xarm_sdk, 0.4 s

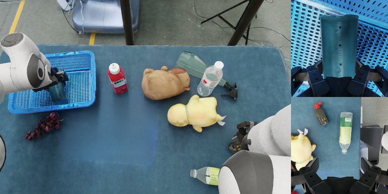R 328 -259 294, -2 1 -100, -100 1 2, 85. L 627 413 30, -1 0 -100, -46 89 0, 54. Camera 245 -33 860, 39 5 -92, 6 -100 -2
right.set_servo_cartesian([328.0, -258.8, 294.0, 178.6, 0.4, -90.8])
right.set_gripper_position(849)
left.set_servo_cartesian([626.5, 413.3, 30.3, 179.9, -0.5, -152.9])
left.set_gripper_position(537)

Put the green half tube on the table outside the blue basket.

left.set_servo_cartesian([615.5, 409.7, 137.0, 180.0, -0.4, -152.4])
left.set_gripper_position(135)
